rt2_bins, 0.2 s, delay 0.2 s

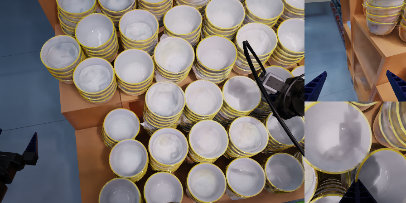R 405 -443 244, 48 15 -86, 72 -63 29, 3. L 432 308 236, 91 -28 -30, -29 -96 2, 103. Camera 131 -30 1023, 38 -7 -92, -19 -98 0

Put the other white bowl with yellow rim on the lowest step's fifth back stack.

0 128 128 123 128 128 128 255 128 128 128 128 128 128 0
